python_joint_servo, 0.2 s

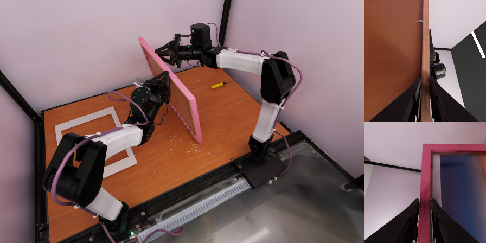R joints 18 96 80 6 -37 74, 450 -56 352, 57 81 -13, 7 -21 -98, 20. L joints -47 85 47 50 -2 -95, 318 -34 340, 69 -70 20, -7 21 97, 15. Camera -250 178 782, 59 -29 -76, -44 -90 0
right.servo_j([0.314, 1.672, 1.400, 0.104, -0.645, 1.292])
right.gripper.move(0.020)
left.servo_j([-0.826, 1.483, 0.818, 0.867, -0.038, -1.662])
left.gripper.move(0.015)

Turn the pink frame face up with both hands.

right.servo_j([0.263, 1.746, 1.545, -0.198, -0.652, 1.105])
right.gripper.move(0.000)
left.servo_j([-0.822, 1.675, 0.795, 1.136, -0.046, -1.803])
left.gripper.move(0.000)
